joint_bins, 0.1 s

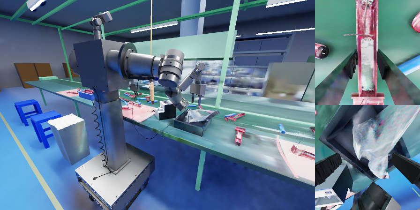R joints 144 -82 -55 -109 -65 143 -25, 419 -542 184, -7 -3 -100, -68 -73 7, 96. L joints 24 56 -21 -58 -53 75 -38, 725 446 45, 30 -1 -95, -4 -100 0, 33. Camera -570 -795 518, 78 52 -34, 55 -84 0

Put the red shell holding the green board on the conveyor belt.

128 128 128 128 128 128 128 255 130 129 129 130 128 126 128 59
